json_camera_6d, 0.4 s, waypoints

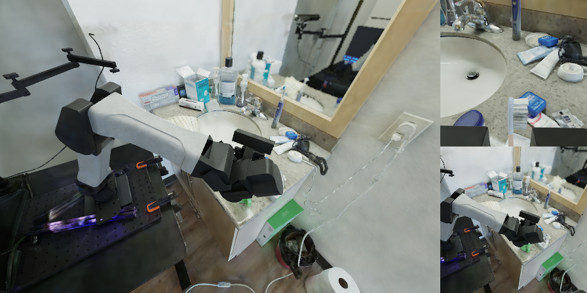R 92 68 500, 42 -31 85, 89 36 -30, 5. Camera 518, 1 -72 -70
{"arm": {"position": [0.092, 0.068, 0.500], "rotation": [0.210, -0.881, -0.425, 0.885, 0.356, -0.300], "gripper": 0.005}}

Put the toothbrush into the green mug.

{"arm": {"position": [0.092, 0.076, 0.504], "rotation": [0.194, -0.884, -0.424, 0.882, 0.347, -0.319], "gripper": 0.000}}
